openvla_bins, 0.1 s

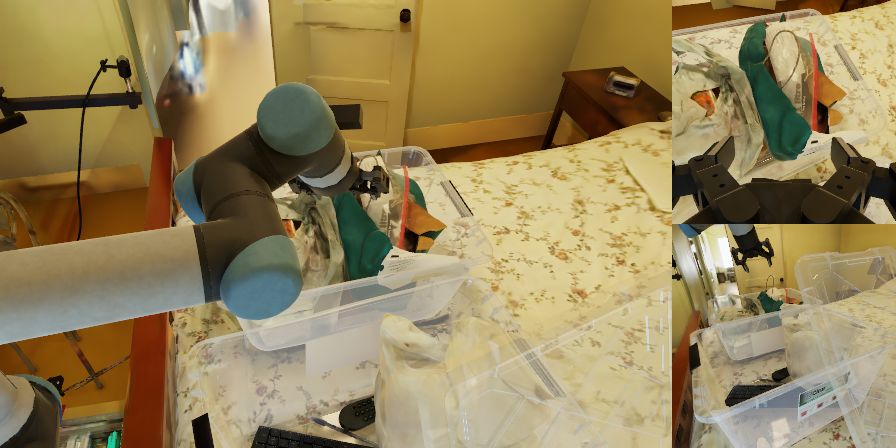R 17 -49 790, 21 22 95, 97 1 -22, 85. Camera 922, 0 -74 -67

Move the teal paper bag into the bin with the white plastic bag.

129 125 131 129 127 121 255
